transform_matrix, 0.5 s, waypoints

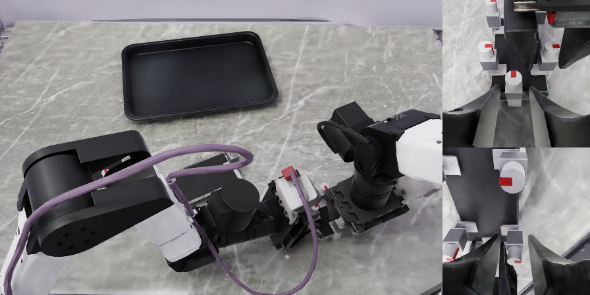R 184 -210 47, 7 -16 -98, -92 -39 -1, 36. L 203 -157 35, 33 -92 -21, -94 -34 0, 36. Camera -116 2 711, 57 0 -82, 0 -100 0
right matrix: 0.378 -0.923 0.075 0.184 -0.909 -0.385 -0.157 -0.210 0.173 -0.009 -0.985 0.047; gripper: 0.036
left matrix: 0.074 -0.940 0.334 0.203 -0.196 -0.342 -0.919 -0.157 0.978 0.003 -0.209 0.035; gripper: 0.036

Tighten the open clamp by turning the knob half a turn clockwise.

right matrix: 0.405 -0.914 0.016 0.169 -0.900 -0.401 -0.171 -0.213 0.163 0.055 -0.985 0.062
left matrix: 0.072 -0.940 0.335 0.203 -0.183 -0.342 -0.922 -0.157 0.980 0.005 -0.197 0.043
